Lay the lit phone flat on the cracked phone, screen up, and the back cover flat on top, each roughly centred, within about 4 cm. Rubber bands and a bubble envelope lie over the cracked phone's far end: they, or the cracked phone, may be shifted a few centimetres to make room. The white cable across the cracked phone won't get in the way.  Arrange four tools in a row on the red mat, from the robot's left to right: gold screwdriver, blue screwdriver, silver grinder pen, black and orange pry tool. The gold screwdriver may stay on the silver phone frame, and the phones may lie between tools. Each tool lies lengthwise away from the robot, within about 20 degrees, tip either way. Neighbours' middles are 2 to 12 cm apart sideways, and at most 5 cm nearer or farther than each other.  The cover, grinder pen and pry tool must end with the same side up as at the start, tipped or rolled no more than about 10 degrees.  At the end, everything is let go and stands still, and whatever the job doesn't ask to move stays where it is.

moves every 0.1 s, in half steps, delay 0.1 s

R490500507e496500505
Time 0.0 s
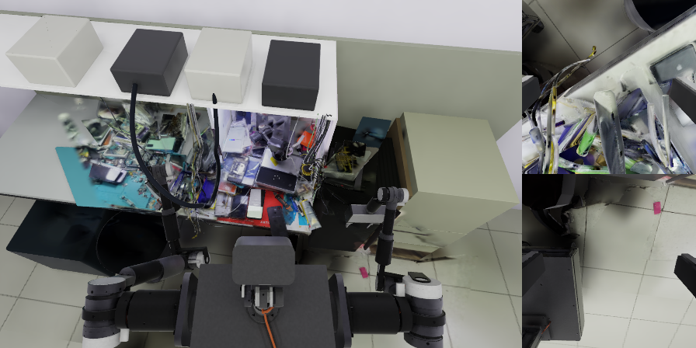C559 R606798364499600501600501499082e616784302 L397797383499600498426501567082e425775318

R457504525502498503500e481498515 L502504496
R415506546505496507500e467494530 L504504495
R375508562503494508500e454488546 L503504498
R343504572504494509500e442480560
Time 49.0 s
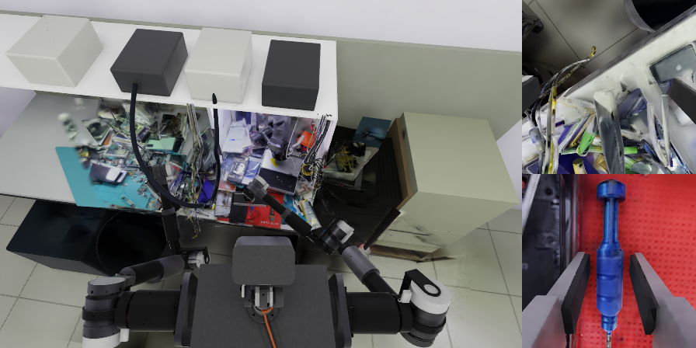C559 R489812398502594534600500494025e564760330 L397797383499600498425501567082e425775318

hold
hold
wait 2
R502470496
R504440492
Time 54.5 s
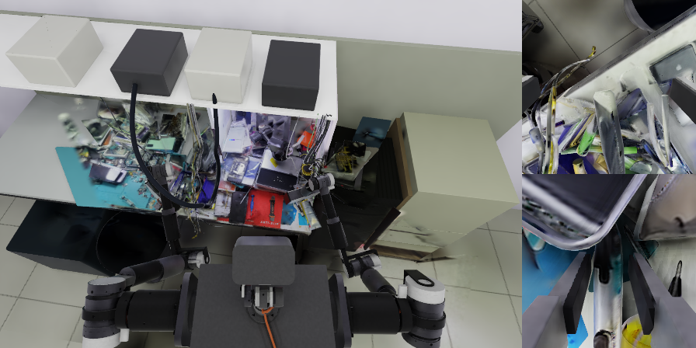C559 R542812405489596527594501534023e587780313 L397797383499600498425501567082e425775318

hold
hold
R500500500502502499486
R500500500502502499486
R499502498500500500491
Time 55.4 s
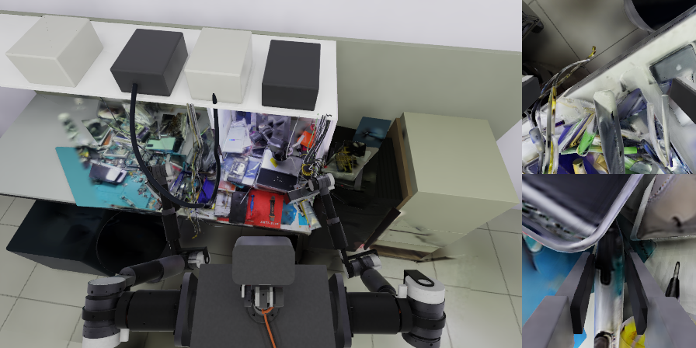C559 R542812405490595528594500534019e587780313 L397797383499600498425501567082e425775318

R489496495
R488484479
R483470461
R485466471
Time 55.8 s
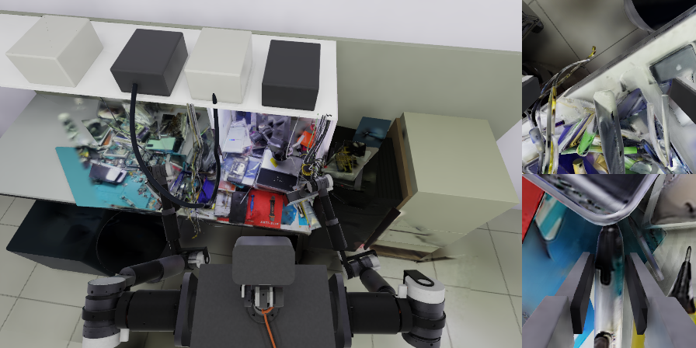C559 R540809400490596527594500534019e586780312 L397797383499600498425501567082e425775318

R493468486
R497482495
R498494501
hold
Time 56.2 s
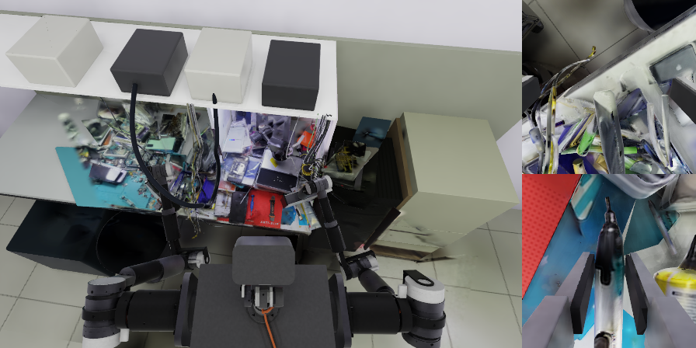C559 R538806397490596527594500535019e585780312 L397797383499600498425501567082e425775318

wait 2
R491500501e498498501
R470500502499504503490e491494508
R442500501498510504490e482486520
R420500500497514502490e474478530
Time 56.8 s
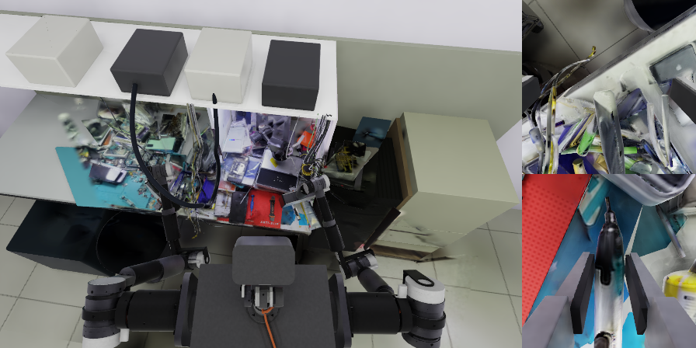C559 R533806397491596527596501529019e583778314 L397797383499600498425501567082e425775318

R407500499497516502490e467472537
R402500499497518502490e464468539
R406502497497520499490e463464542
R413504497501522497490e465462541
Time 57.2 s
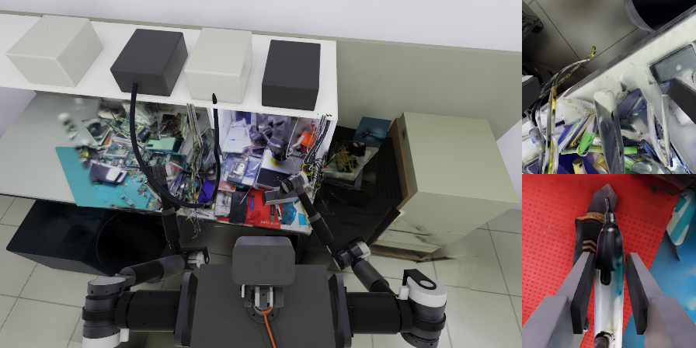C559 R513807397493597525599503514019e576772322 L397797383499600498425501567082e425775318

R428506498502522496490e468464534
R442506501504520495490e470464530
R455506502504520495490e475468527
R471504503503516498490e482476520
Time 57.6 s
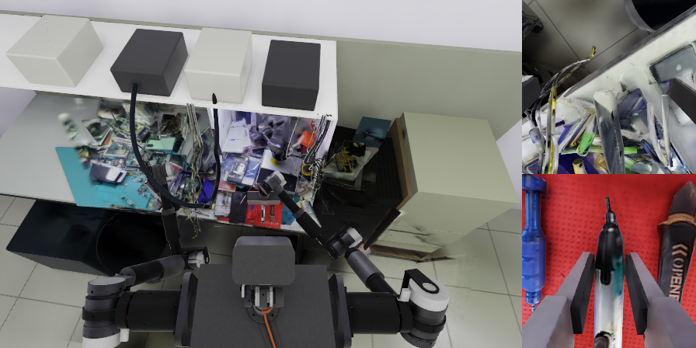C559 R500809396501596527600500497019e570765328 L397797383499600498425501567082e425775318

R485500503503508498490e491486511
R496500501e495494503
hold
hold
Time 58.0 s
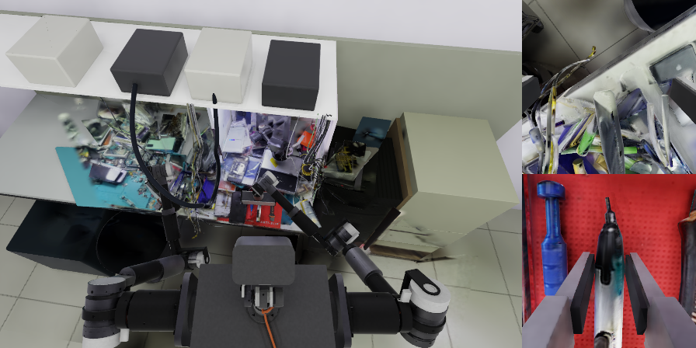C559 R498809397502596528600499494019e568763330 L397797383499600498425501567082e425775318

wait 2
R496502501
R492506503
R491506501
R493506500
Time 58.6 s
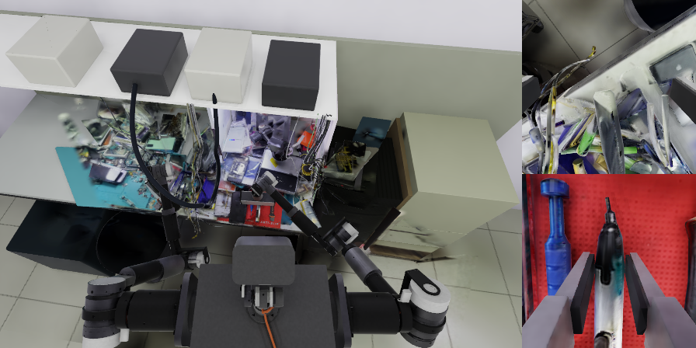C559 R497810397502596528600499494019e567762330 L397797383499600498425501567082e425775318

R494506502
R494506502e504494509
R494504502500498500490e505494511
R498502504
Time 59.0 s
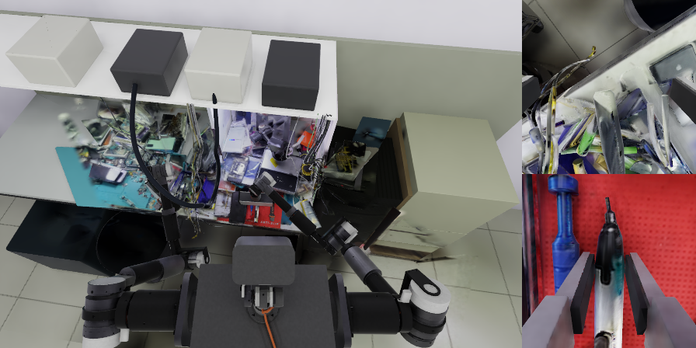C559 R495811397502596528600500494019e567762331 L397797383499600498425501567082e425775318

R498504501
R499504498
R499504498
R500504500
